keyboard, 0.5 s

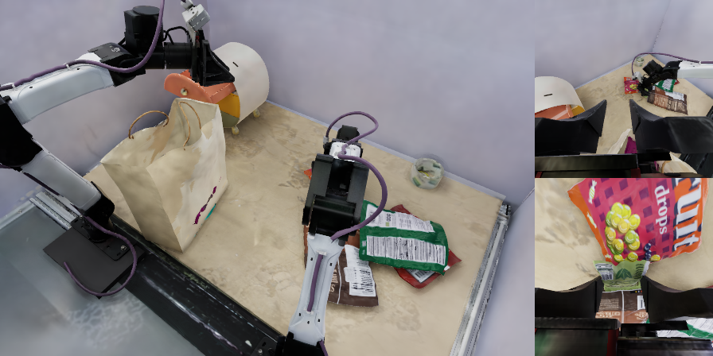R 183 800 663, -2 92 39, 100 2 -1, 70. L -96 446 765, 94 17 31, 32 -6 -95, 44. Camera 819, 0 73 68, 100 0 0

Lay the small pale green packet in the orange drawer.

R> a35 r83 w25 i8 e7 j15 x2 L> x1
